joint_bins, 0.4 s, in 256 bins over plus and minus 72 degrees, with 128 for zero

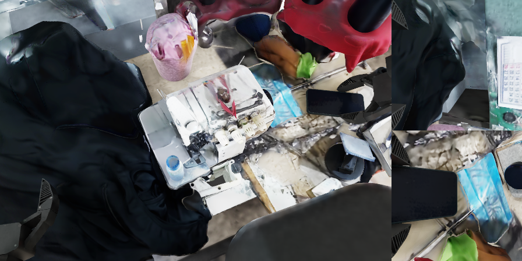R joints 49 -56 -42 -112 -21 16 67, 312 -430 9, 33 56 -76, 86 -51 0, 79. L joints 25 11 50 -160 29 61 -34, 369 339 187, 94 -24 -26, -26 -97 -3, 94. Camera 149 74 698, 33 -14 -93, -39 -92 0

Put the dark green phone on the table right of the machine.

128 128 129 129 128 127 128 249 128 128 128 128 128 128 128 255
